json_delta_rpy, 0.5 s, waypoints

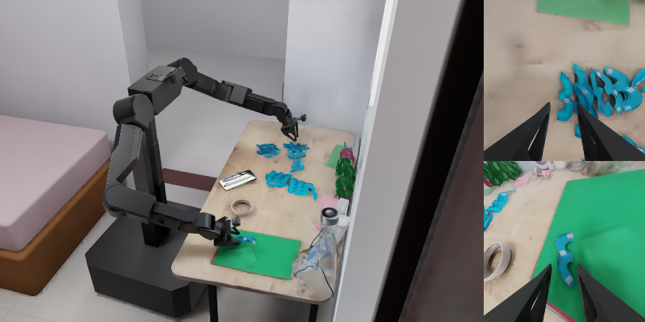R 483 -338 29, 60 46 -66, 34 -89 -31, 41. L 518 448 43, 51 -1 -86, 4 -100 3, 42. Camera 909 -1467 1216, -28 78 -56, 94 34 0

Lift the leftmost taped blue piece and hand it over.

{"right": {"position": {"x": -8.1, "y": -5.8, "z": 38.9}, "rotation": {"roll": 0.0, "pitch": -0.7, "yaw": 1.5}, "grip": 0.42}, "left": {"position": {"x": -2.2, "y": -2.0, "z": -18.5}, "rotation": {"roll": 0.5, "pitch": 0.9, "yaw": -0.6}, "grip": 0.40}}
